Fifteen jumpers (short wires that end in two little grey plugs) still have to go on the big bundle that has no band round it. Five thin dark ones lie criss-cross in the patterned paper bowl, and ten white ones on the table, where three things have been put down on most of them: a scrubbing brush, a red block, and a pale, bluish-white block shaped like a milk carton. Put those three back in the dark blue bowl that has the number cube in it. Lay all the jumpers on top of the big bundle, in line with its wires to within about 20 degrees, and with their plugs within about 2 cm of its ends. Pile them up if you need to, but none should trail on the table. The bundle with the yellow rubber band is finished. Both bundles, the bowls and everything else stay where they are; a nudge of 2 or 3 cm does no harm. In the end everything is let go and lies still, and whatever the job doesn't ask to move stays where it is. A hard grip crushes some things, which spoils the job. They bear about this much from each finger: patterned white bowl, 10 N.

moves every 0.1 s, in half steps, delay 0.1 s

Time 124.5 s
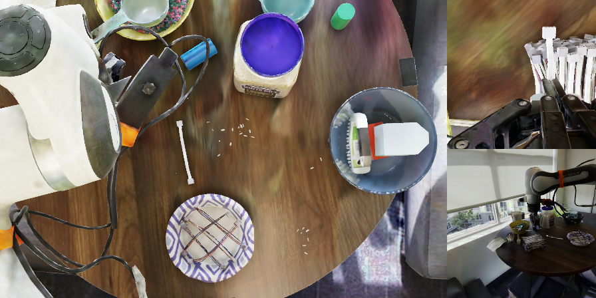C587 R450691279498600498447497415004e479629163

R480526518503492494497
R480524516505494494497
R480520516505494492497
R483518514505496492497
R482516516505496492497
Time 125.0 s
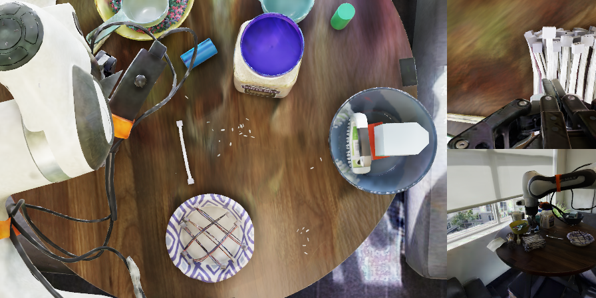C587 R446695280497600497452497413004e477633165

R482516516505496494497
R484514517505496494497
R489510513505498494497
R493506511505498492497
R495502510505498492497
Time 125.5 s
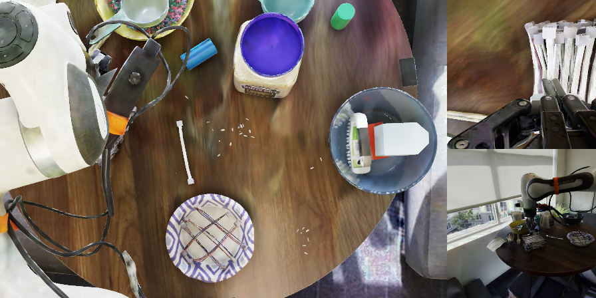C587 R444697281497600497453496412004e476635167

R495502510507498493497
R495502508505498492497
R495502508505498494497
R495502508
R499502508
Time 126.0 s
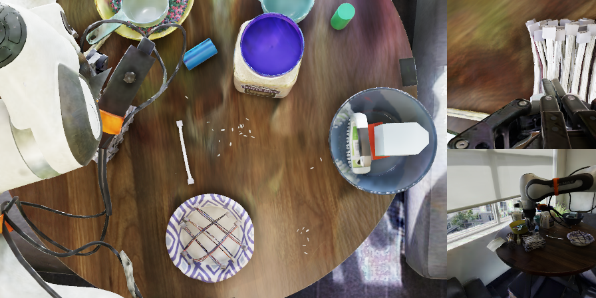C587 R443697281500600498454498411004e475636167

R503502508
R504502504
R504502502
hold
hold
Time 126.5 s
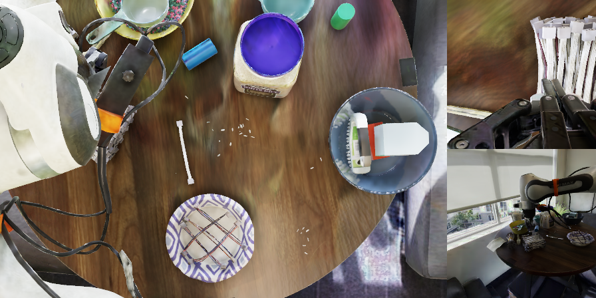C587 R443698282500600500454500411004e475636167

hold
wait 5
R500500498500502500514
R500500498500500500510
R498500498500500500508
hold
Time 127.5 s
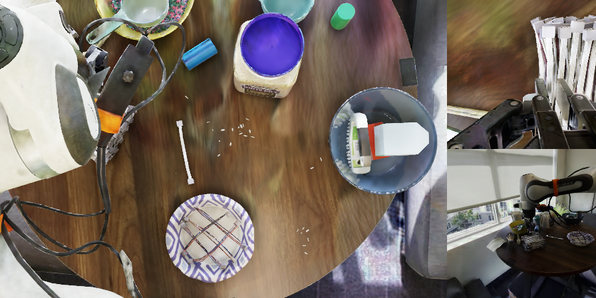C587 R443698282501600500454500411015e475636167

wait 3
R502496498
R502496498
R500496498
hold
hold
R518482476500504500539
R535466453500510500539
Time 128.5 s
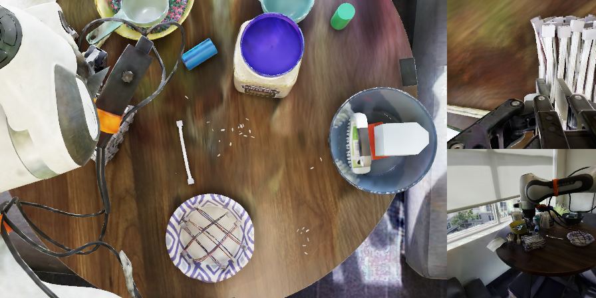C587 R443698283501600500454501411013e475636167

R546468440498526502535
R553474431498538502525
R551488431498548502516
R547502430498550500506
R541508432498552500500
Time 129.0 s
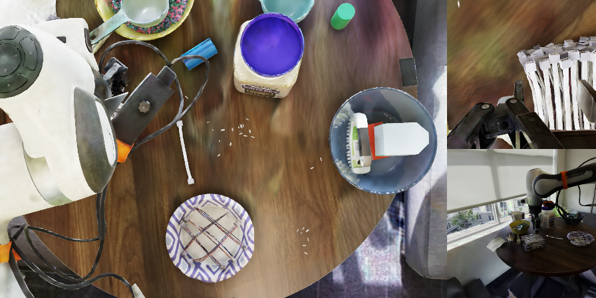C587 R451693275500600500437500422052e479623158

R539508433500554500500
R537506435500554500500
R537504435500554500500
R536502437502552500500
R536502439502552500500
